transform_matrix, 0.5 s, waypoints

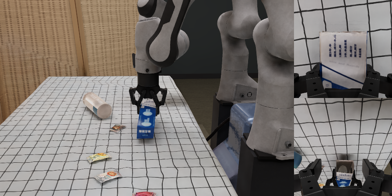R 385 -153 138, 0 61 -79, -100 0 0, 60. L 381 63 47, -1 -8 -100, -100 6 0, 50. Camera 374 1181 438, 1 -96 -29, -100 -1 0
right matrix: -0.003 -1.000 0.002 0.385 -0.790 0.004 0.613 -0.153 -0.613 0.000 -0.790 0.138; gripper: 0.060
left matrix: -0.056 -0.998 -0.007 0.381 -0.995 0.056 -0.082 0.063 0.083 0.002 -0.997 0.047; gripper: 0.050

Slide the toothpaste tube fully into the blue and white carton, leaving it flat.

right matrix: -0.010 -1.000 0.006 0.385 -0.790 0.012 0.614 -0.153 -0.614 0.001 -0.790 0.140
left matrix: -0.040 -0.999 -0.004 0.388 -0.999 0.040 -0.016 0.058 0.016 0.004 -1.000 0.027; gripper: 0.010
